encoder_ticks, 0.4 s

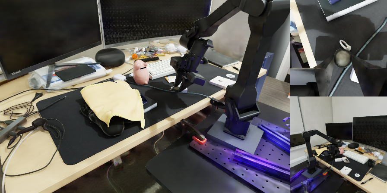R joints -28 88 53 -52 -24 -84, 59 259 49, -34 23 -91, 55 83 0, 33. Camera -550 -81 427, 65 55 -52, 65 -76 -1
1728,3053,2646,1461,1772,1090,33

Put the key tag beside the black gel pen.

1725,3042,2658,1448,1774,1115,25
